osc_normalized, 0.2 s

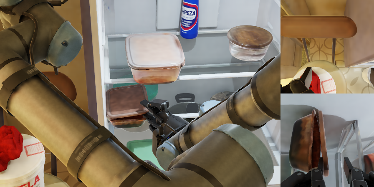R 520 12 274, 82 57 -1, 0 1 100, 34. L 369 285 512, 47 1 -88, -1 -100 -2, 88. Camera -576 120 1096, 82 -7 -57, -8 -100 0

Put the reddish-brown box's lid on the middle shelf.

[-0.002, -0.001, 0.001, 0.000, 0.000, 0.000, 0.30, 0.000, 0.000, 0.000, 0.000, 0.000, 0.000, -1.00]
